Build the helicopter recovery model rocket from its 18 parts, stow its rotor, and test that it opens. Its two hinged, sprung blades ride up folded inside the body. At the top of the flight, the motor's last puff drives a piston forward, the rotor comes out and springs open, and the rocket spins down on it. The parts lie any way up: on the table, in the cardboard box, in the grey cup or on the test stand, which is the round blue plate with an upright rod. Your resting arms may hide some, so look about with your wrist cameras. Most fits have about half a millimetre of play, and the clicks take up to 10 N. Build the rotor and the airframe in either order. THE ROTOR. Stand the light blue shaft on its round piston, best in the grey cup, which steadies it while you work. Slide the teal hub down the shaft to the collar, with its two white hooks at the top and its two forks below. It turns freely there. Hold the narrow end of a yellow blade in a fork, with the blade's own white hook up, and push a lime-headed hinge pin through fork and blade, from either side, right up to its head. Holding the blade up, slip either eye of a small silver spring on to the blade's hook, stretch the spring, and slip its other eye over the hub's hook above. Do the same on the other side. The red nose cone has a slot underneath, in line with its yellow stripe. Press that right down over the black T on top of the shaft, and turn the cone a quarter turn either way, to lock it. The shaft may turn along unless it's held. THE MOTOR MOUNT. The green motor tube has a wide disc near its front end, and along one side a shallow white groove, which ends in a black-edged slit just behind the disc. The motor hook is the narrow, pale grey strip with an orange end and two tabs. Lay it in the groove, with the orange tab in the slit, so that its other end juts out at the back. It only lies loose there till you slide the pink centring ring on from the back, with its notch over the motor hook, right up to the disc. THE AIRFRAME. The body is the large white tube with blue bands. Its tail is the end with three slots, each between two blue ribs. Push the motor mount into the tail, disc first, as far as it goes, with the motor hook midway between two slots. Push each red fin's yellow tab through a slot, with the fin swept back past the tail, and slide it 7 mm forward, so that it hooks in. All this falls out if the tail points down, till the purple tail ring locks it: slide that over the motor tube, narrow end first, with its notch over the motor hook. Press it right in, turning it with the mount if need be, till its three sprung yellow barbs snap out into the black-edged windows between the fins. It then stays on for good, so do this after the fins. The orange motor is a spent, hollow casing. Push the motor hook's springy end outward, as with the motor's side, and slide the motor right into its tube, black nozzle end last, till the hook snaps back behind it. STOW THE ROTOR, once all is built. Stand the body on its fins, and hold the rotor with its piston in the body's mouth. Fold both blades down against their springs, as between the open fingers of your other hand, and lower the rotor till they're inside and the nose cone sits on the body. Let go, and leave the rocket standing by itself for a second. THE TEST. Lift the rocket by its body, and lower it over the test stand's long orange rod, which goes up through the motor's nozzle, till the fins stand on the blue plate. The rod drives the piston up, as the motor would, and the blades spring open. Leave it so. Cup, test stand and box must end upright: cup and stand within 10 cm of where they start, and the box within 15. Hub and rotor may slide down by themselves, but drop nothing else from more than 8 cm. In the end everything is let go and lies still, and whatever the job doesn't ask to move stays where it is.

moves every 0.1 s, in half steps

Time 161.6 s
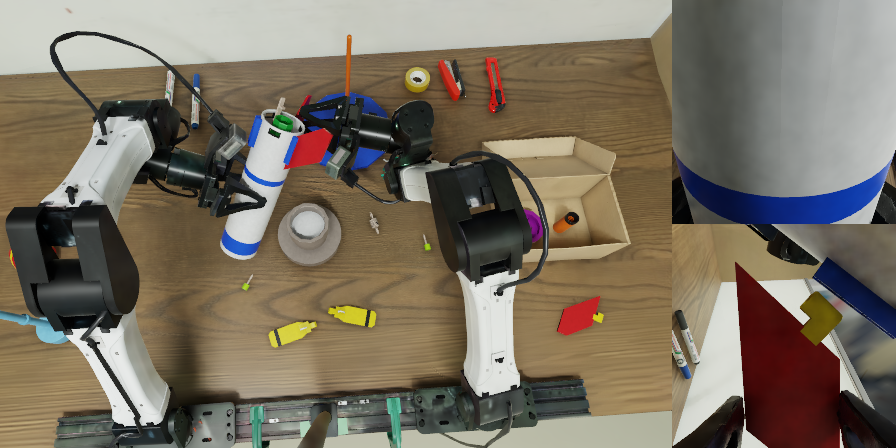C570 R482660358402488514512401494043 L467666328590542491515449415069

R510438499524506499490
R508442498522506501490
R508448500518504501490
R508450500514504503490
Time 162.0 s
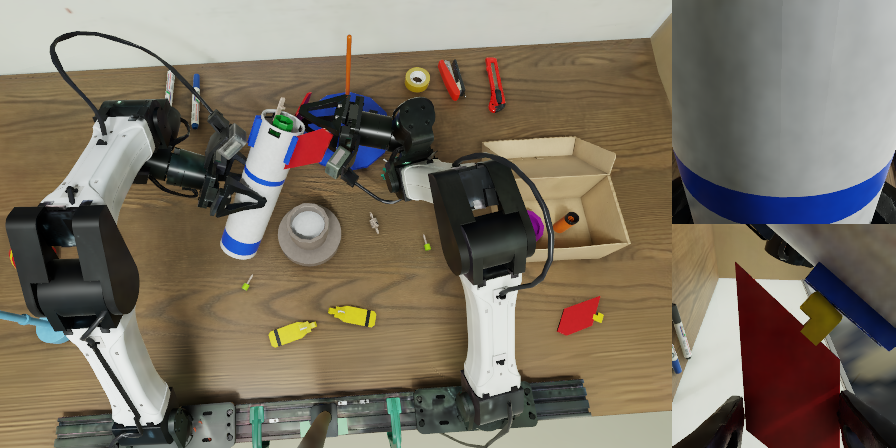C570 R482659358402488514510401489043 L467666328590542491515449415069

R508450500514504503490
R508448500512504503490
R508448500512504503490
R508448500512504503490
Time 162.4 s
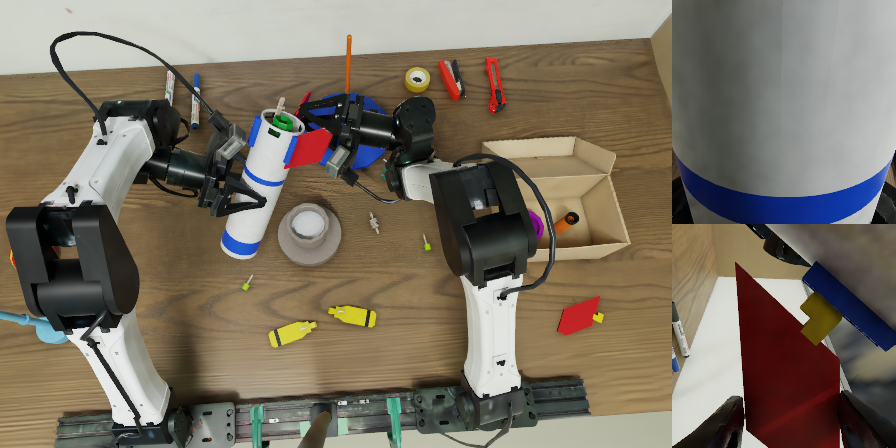C570 R482657358402488515510401487043 L467666328590542491515449415069

R506454500510502503490
R506468500506502502490
R504486500 L498504498
R502492498 L496506498
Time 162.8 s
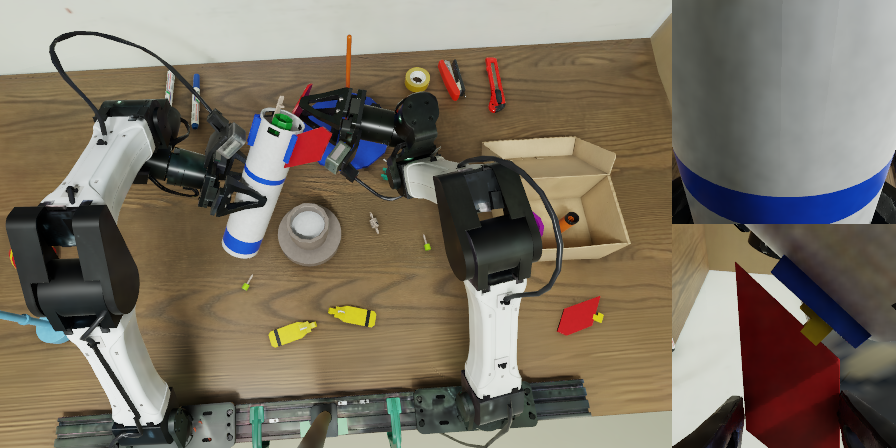C570 R483653358402487516511402484043 L467665329591541491514450415069

R502492498 L496506498
R500492498 L496506498
R500492498 L498506498
R500492498 L498506498
R500492498 L496506498
R500494498 L498506498
R500494498 L498506498
R500494498 L498504498
R500496498 L498504498
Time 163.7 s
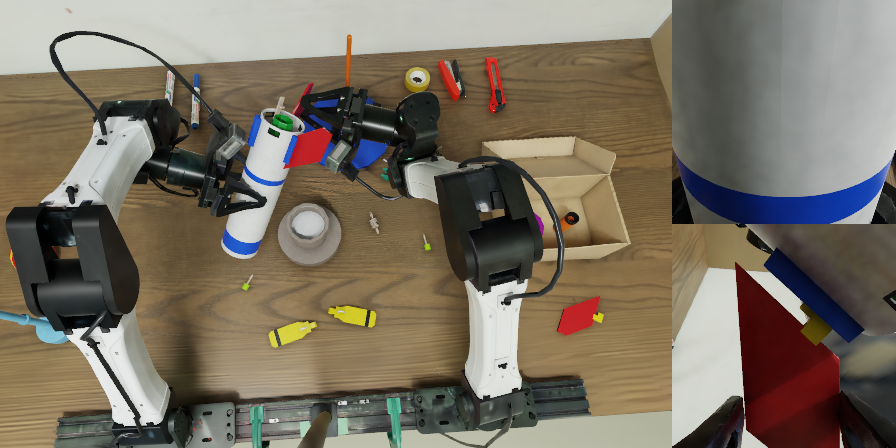C570 R483653358402486517511402484043 L467666329591541491515450415069

R500496496
R500496498
R498496498
R498510508496498502490
R497522518492500502490
R497524520490498503490
R497528524488498503490
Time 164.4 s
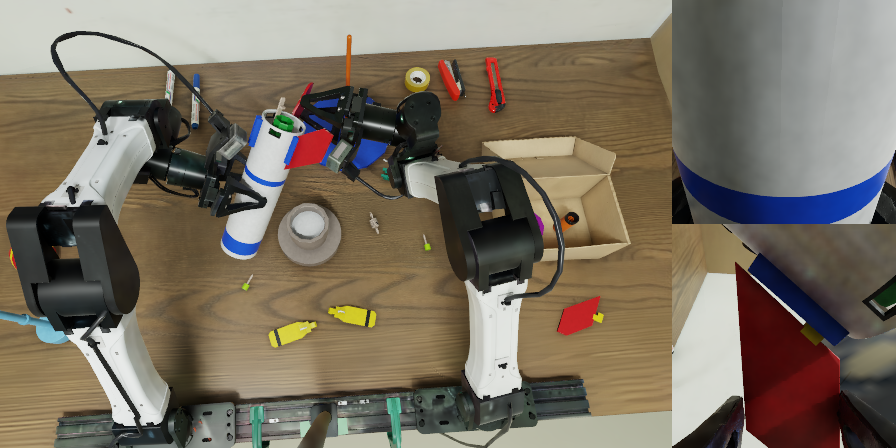C570 R483652358402486515512402486043 L467666328590542491515449415069

R499532528486498505490
R498540530480498505490
R495542528478498507490 L496504500
R489544525478498507490 L496504500
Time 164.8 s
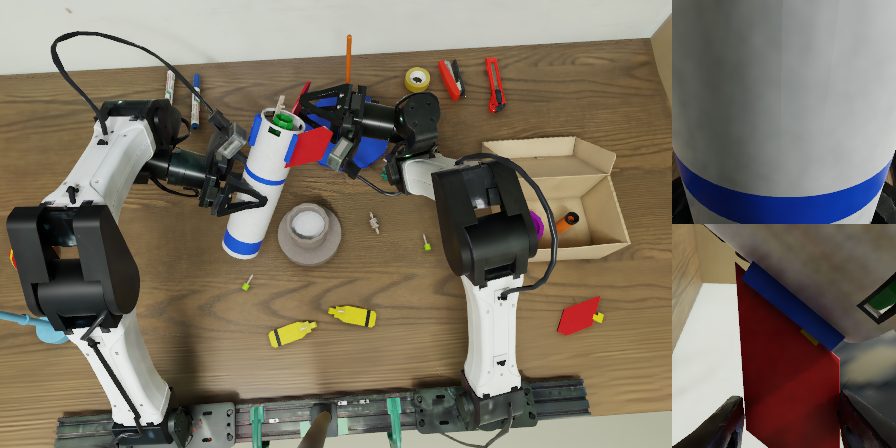C570 R482652358402483511515402489043 L468665328591541491515449415069

R483528515482502505490 L496504500
R478512505486506503490 L496504500
R482514505490506503490 L496504500
R482516501492506504490 L498504498
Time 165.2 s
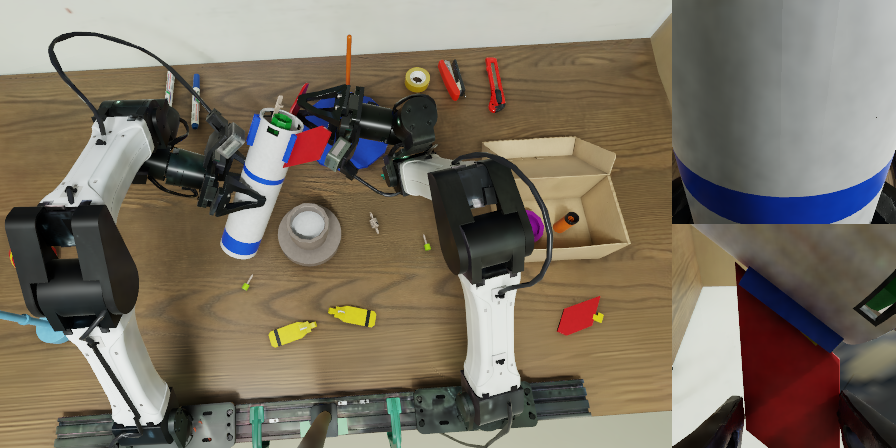C570 R481652358402483512517402492043 L467666329591542492516449416069

R490514501496504500490
R496516502500504496490 L504502498
R500512504502504494490 L504500498
R506510508506506494490 L504500498
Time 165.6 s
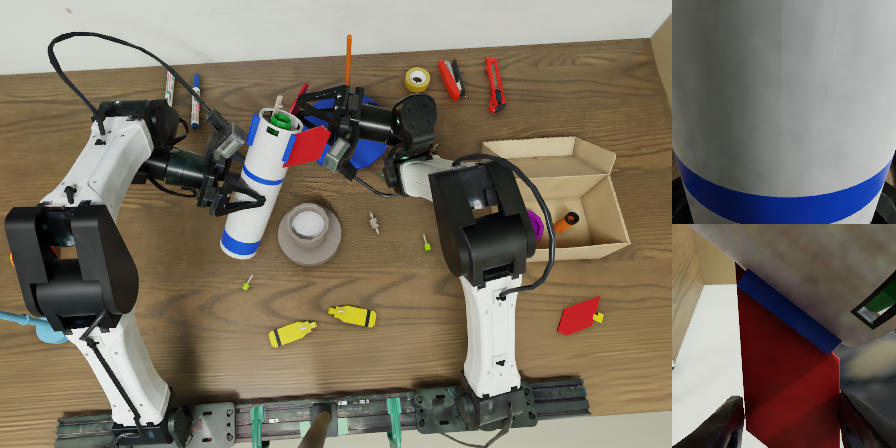C570 R481652357402484513515402492043 L467666329591542492516449416069

R509510511508506494490 L504502498
R509510511506506496490 L502502498
R506508508506506494490
R506508508508506494490
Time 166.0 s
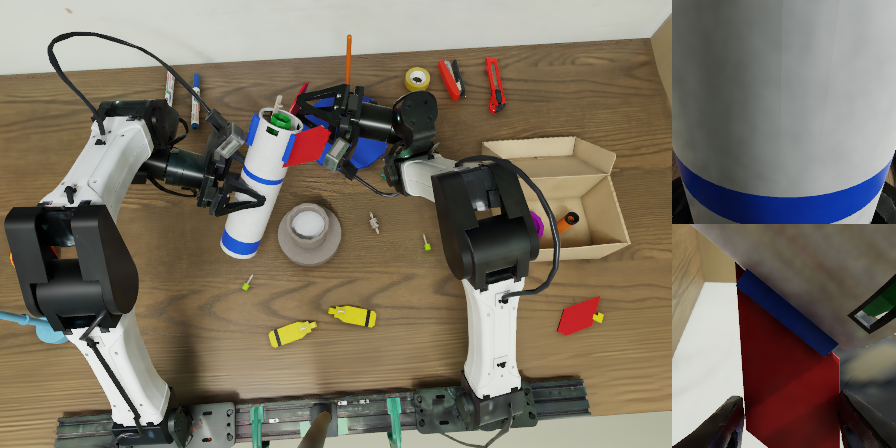C570 R481651357402485513514402488043 L467666329591541492515449415069

R506508508510506495490
R506510508508506496490
R506512508504506496490
R503514510502506498490
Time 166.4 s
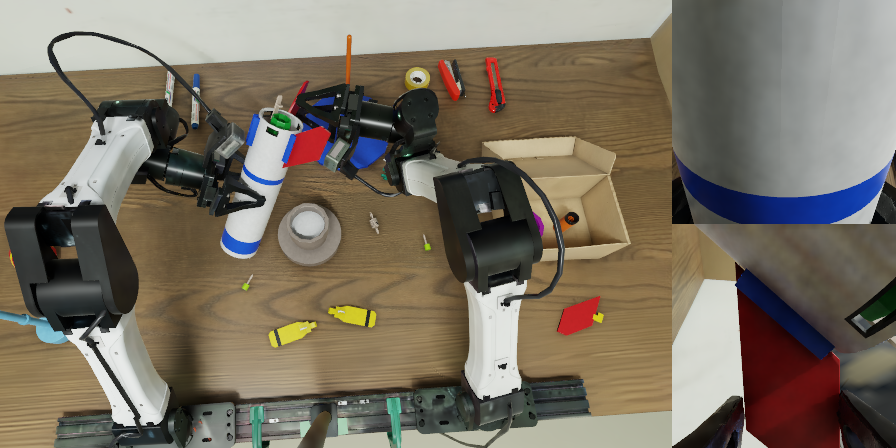C570 R481650357402486512512402484043 L467666329591541492515450415069

R503514510
R505514510
R503514510
R503514510
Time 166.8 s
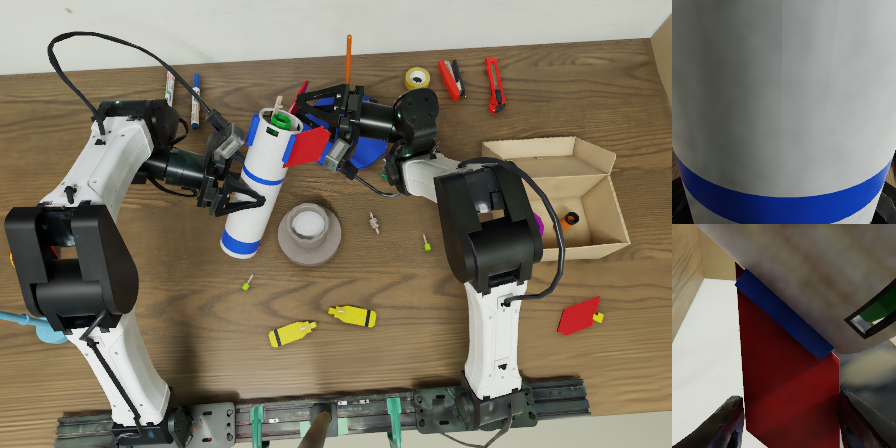C570 R481650357402486512512402483043 L467666329591542492515449415069

R503514510
R504514508
R504512508
R504512508
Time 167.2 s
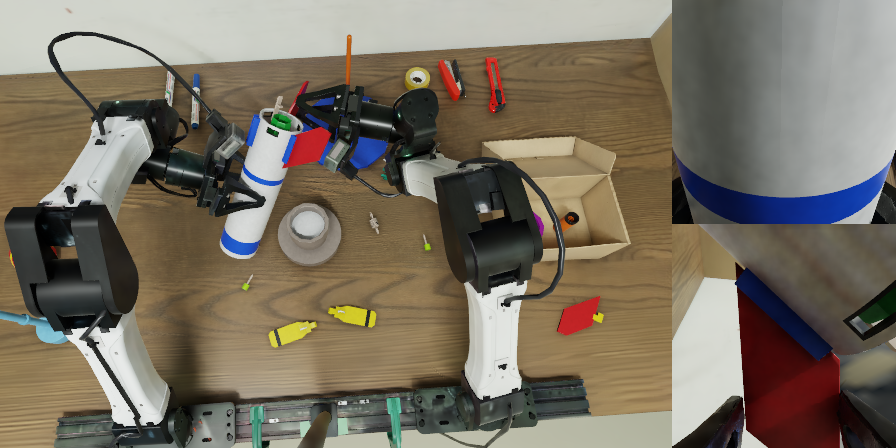C570 R481651357402486512512402482043 L467666329590542491516449415069

R504512508
R504510508
R504510508
R504510506
R504510506
R504510506
R504510506
R502508506
R502508506
R502508506
R502508506
R502508506
R502508506
R502506506
R502504504
R502504504
R502502504
R496496500 L500498498
R490490495502500500490 L498498498500500500490
R479484485504498500490 L496500498498500502490
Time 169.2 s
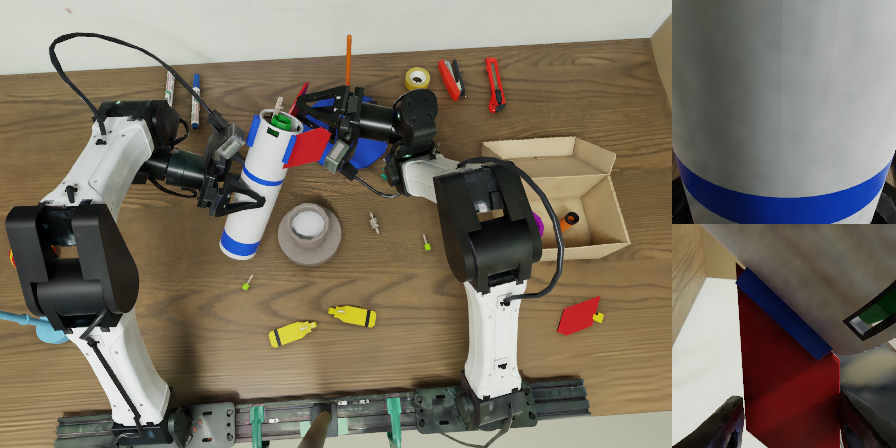C570 R481652357402487513511402483043 L467667329590542491516448416069

R469476474506496502490 L496504498
R466476466504492502490 L500500500500500500490
R464474458504488504490 L504494502502498498490
R467482450504482500490 L506486504504498494490
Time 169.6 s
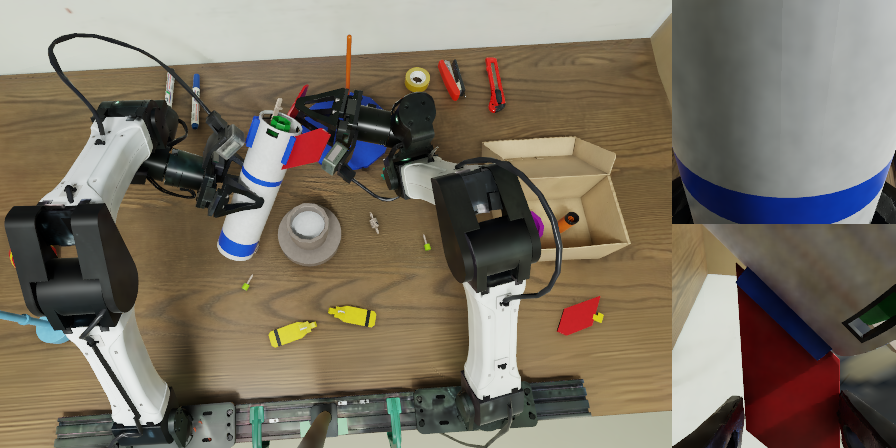C570 R481653357402486515511402484043 L466667329589544491517448416069

R463492440504474496490 L508478508507498490490
R465484444506472494490 L511470511509498486490
R465478448508470492490 L513464513511498483490
R461496444502472494490 L513462513511498483490
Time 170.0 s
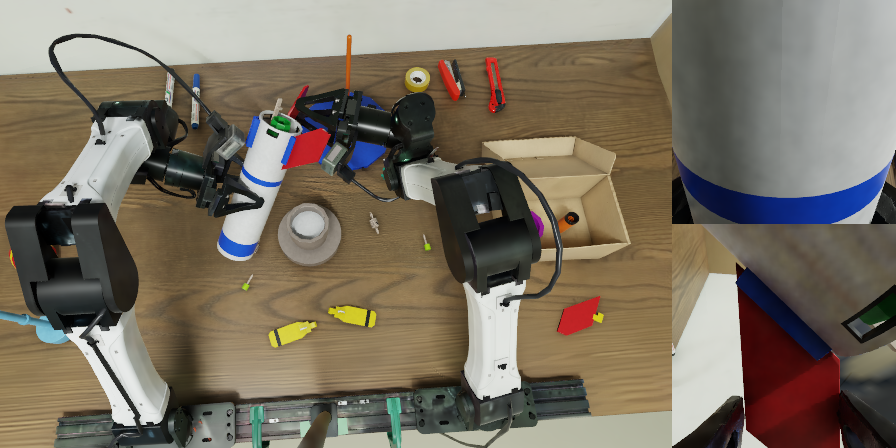C570 R481653357402487516511402485043 L466668329589544491517447417069

R455510440498474496490 L513462513513498483490
R457524440494476498490 L513460513515498485490
R455540440492478498490 L513460513515498485490
R453540433494472496490 L513460513513498483490
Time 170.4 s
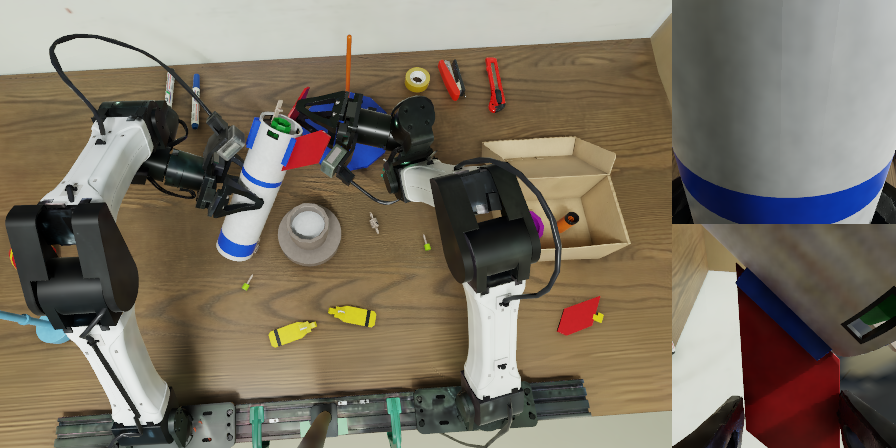C570 R481654357402486517511402485043 L465668328589545491517448416069

R452538429496466492490 L515458511511496483490
R453532431497466490490 L515456513511496481490
R455526434498466492490 L515456511509496480490
R465512442502470492490 L516460509509496482490
R471502448502474494490 L514462509509498484490
R475496451504476494490 L514464507507498484490
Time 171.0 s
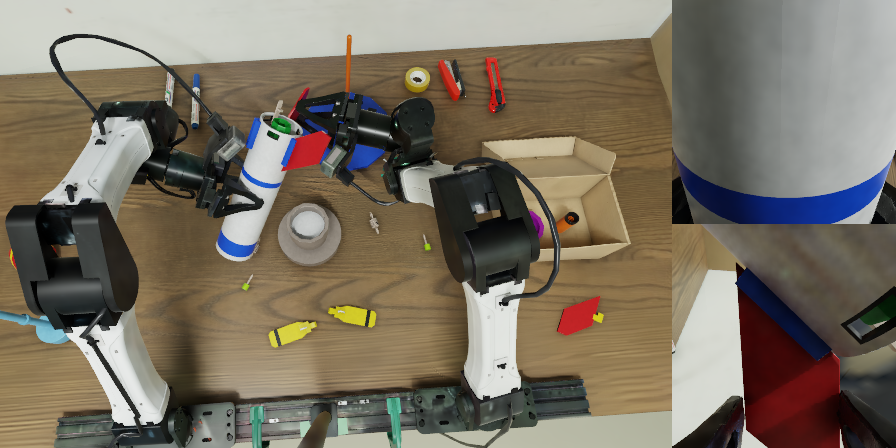C570 R481654357403486517511402485043 L465668329589545491518448416069

R478494459504478494490 L512468505507498486490
R482492465506482496490 L510470505507498488490
R482490467506484496490 L508472502505498488490
R482490467506484496490 L508476500505498490490
R483488471506486496490 L506478500505498490490
R487484475506488498490 L506480498502500492490
R491480480508490498490 L506484498502500492490
R491482482506492498490 L504486500502500494490
R491482480506490498490 L504484500502500494490
R491482480506490498490 L504484500502500494490
R491482480506490498490 L504484500502500494490
R491482480506490498490 L504484500504500494490
R491482480506490498490 L504484500504500494490
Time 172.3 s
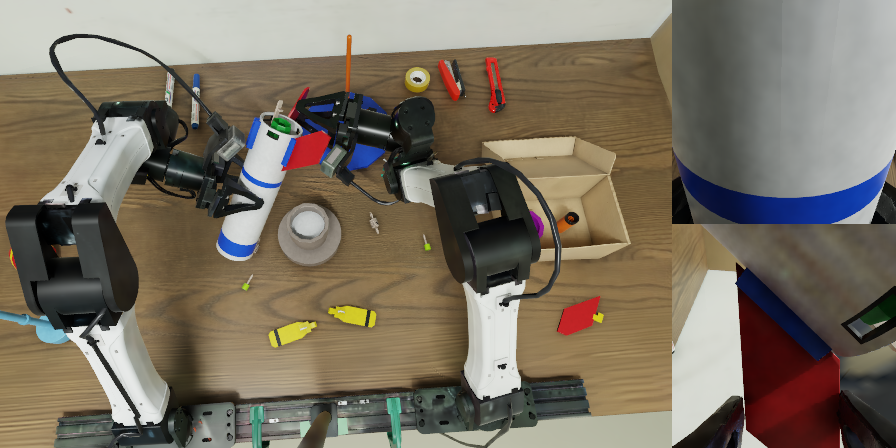C570 R481654357402486517511402484043 L465668329589545491517448416069

R491484482506492498490 L504486500502500494490
R491486482504492498490 L504486500
R491490484504492498490 L502490502
R491492486504494498490 L502492502
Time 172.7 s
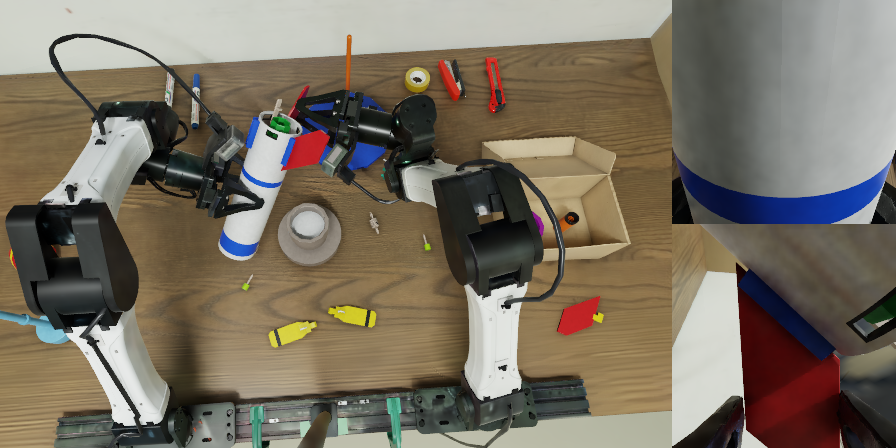C570 R481652356402486516511402484043 L466667328590542491515449415069

R493496488504494498490 L500494502
R493496490 L500496502
R494496492 L500496502
R496498492 L500496502
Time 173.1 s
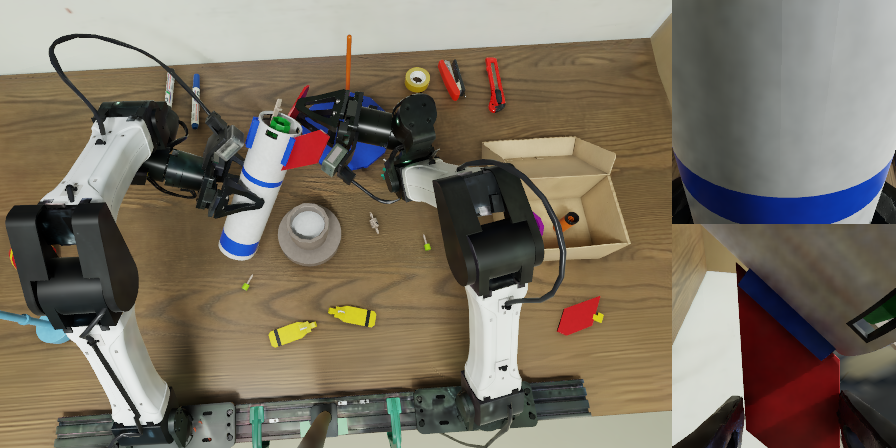C570 R481652356402486516511402483043 L466667328590542491515449415069

R498498494
R498498494
R498500494
R496500494
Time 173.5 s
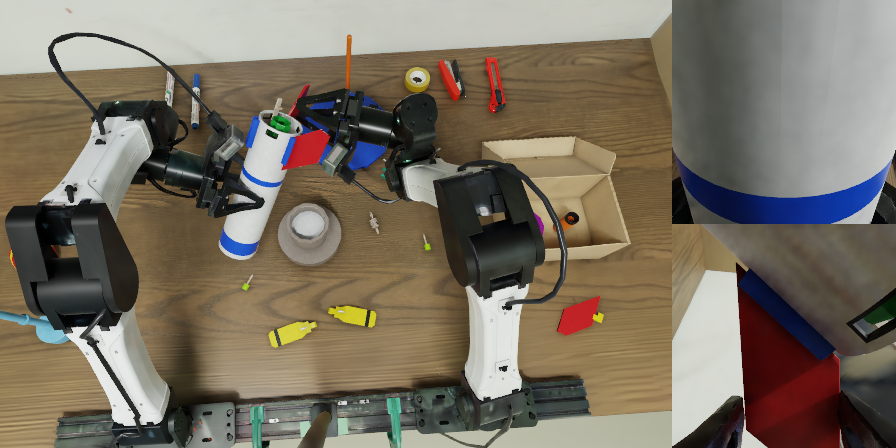C570 R482652356402486516511402482043 L466667328590542491515449415069

R496502494
R496502494
R508496506500498500490 L500502500
R517488519502500502490 L502504500496498502490
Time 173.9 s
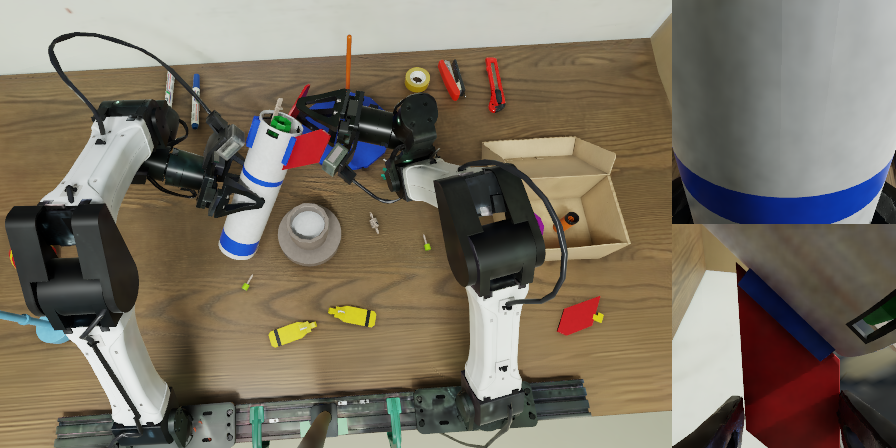C570 R482652356402487515511402482043 L467666328590542491515449415069

R513486517502496502490 L500508500494498504490
R503482516504494504490 L496514500494498506490
R501476512504494502490 L492526498492498508490
R498474508506496502490 L490536495487498511490
